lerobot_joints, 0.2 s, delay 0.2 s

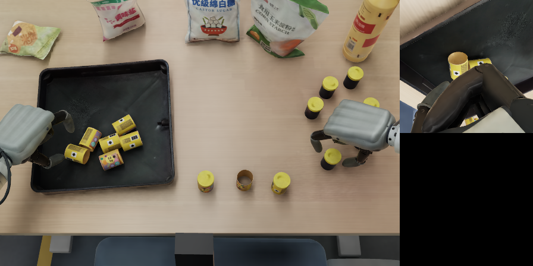R joints 45 -88 -33 -51 -100 75 15, 310 -241 48, -34 26 -91, 49 87 6, 44, tips -21 90 126, -35 126 145, -32 75 86, -48 77 74, -62 75 62. L joints -22 -87 10 -76 83 74 0, 322 270 75, 10 -47 -87, 92 -29 26, 45, tips 4 90 125, 20 129 145, 21 76 82, 37 80 72, 54 79 61. Camera 6 -17 867, 39 3 -92, 2 -100 -3
{"right_j1.pos": 44.8, "right_j2.pos": -87.7, "right_j3.pos": -32.8, "right_j4.pos": -51.5, "right_j5.pos": -99.9, "right_j6.pos": 74.7, "right_j7.pos": 14.6, "right_grip.pos": 42, "right_thumb_x.pos": -21.4, "right_thumb_y.pos": 90.1, "right_thumb_z.pos": 125.9, "right_index_x.pos": -35.3, "right_index_y.pos": 126.5, "right_index_z.pos": 144.7, "right_middle_x.pos": -32.0, "right_middle_y.pos": 75.3, "right_middle_z.pos": 85.7, "right_ring_x.pos": -47.5, "right_ring_y.pos": 77.3, "right_ring_z.pos": 73.6, "right_little_x.pos": -62.4, "right_little_y.pos": 75.2, "right_little_z.pos": 62.2, "left_j1.pos": -22.2, "left_j2.pos": -87.0, "left_j3.pos": 10.1, "left_j4.pos": -76.0, "left_j5.pos": 83.5, "left_j6.pos": 73.9, "left_j7.pos": -0.3, "left_grip.pos": 43, "left_thumb_x.pos": 3.6, "left_thumb_y.pos": 89.6, "left_thumb_z.pos": 125.5, "left_index_x.pos": 19.7, "left_index_y.pos": 128.9, "left_index_z.pos": 144.7, "left_middle_x.pos": 21.5, "left_middle_y.pos": 75.9, "left_middle_z.pos": 81.6, "left_ring_x.pos": 37.5, "left_ring_y.pos": 80.4, "left_ring_z.pos": 72.0, "left_little_x.pos": 53.6, "left_little_y.pos": 79.5, "left_little_z.pos": 60.7}

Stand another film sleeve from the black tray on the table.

{"right_j1.pos": 44.5, "right_j2.pos": -88.6, "right_j3.pos": -32.9, "right_j4.pos": -50.1, "right_j5.pos": -99.9, "right_j6.pos": 74.7, "right_j7.pos": 15.6, "right_grip.pos": 21, "right_thumb_x.pos": -19.4, "right_thumb_y.pos": 94.8, "right_thumb_z.pos": 120.4, "right_index_x.pos": -35.0, "right_index_y.pos": 119.7, "right_index_z.pos": 143.5, "right_middle_x.pos": -32.0, "right_middle_y.pos": 75.3, "right_middle_z.pos": 85.7, "right_ring_x.pos": -47.5, "right_ring_y.pos": 77.3, "right_ring_z.pos": 73.7, "right_little_x.pos": -62.4, "right_little_y.pos": 75.2, "right_little_z.pos": 62.2, "left_j1.pos": -22.2, "left_j2.pos": -87.0, "left_j3.pos": 10.1, "left_j4.pos": -76.0, "left_j5.pos": 83.5, "left_j6.pos": 73.9, "left_j7.pos": -0.3, "left_grip.pos": 47, "left_thumb_x.pos": 3.4, "left_thumb_y.pos": 90.2, "left_thumb_z.pos": 124.8, "left_index_x.pos": 19.8, "left_index_y.pos": 128.1, "left_index_z.pos": 144.6, "left_middle_x.pos": 21.5, "left_middle_y.pos": 75.9, "left_middle_z.pos": 81.6, "left_ring_x.pos": 37.5, "left_ring_y.pos": 80.4, "left_ring_z.pos": 72.1, "left_little_x.pos": 53.6, "left_little_y.pos": 79.5, "left_little_z.pos": 60.7}
